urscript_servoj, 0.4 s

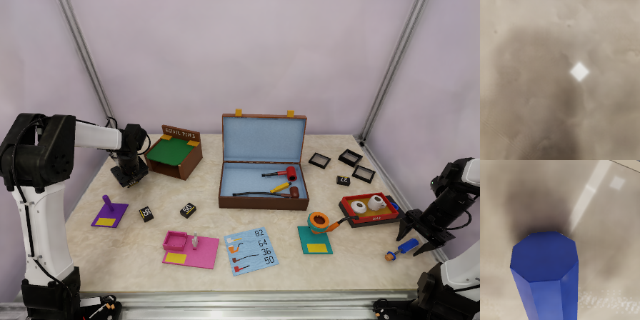R joints -29 91 47 -63 -10 37, 169 -450 37, -15 29 -94, -91 -40 3, 44. L joints -5 119 79 -35 -17 -49, 434 409 20, 26 27 -92, 72 -70 0, 44. Camera -172 28 638, 76 -1 -65, -1 -100 1
servoj([-0.5021, 1.5802, 0.8259, -1.0983, -0.1815, 0.6413]) # right
rq_move(132) # right
servoj([-0.0865, 2.0781, 1.3755, -0.6194, -0.3023, -0.8608]) # left
rq_move(133) # left

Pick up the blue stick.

servoj([-0.5146, 1.6131, 0.7962, -1.0215, -0.1815, 0.6073]) # right
rq_move(129) # right
servoj([-0.0865, 2.0777, 1.3739, -0.6160, -0.3048, -0.8614]) # left
rq_move(255) # left
